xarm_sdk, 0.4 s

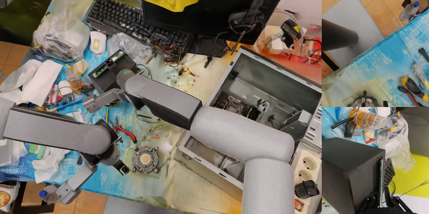R 548 210 171, 58 59 -56, 31 48 82, 11. L 238 100 109, -3 -6 -100, 55 83 -7, 35. Camera 163 -45 883, 35 7 -93, 20 -98 0
right.set_servo_cartesian([548.3, 210.1, 170.7, 124.5, 5.5, 139.3])
right.set_gripper_position(128)
left.set_servo_cartesian([237.6, 100.3, 108.7, -176.2, 0.2, 146.7])
left.set_gripper_position(423)

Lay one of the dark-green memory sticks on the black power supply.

right.set_servo_cartesian([546.5, 206.1, 172.6, 124.7, 5.8, 139.5])
right.set_gripper_position(109)
left.set_servo_cartesian([237.7, 100.3, 108.8, -176.2, 0.2, 146.8])
left.set_gripper_position(432)
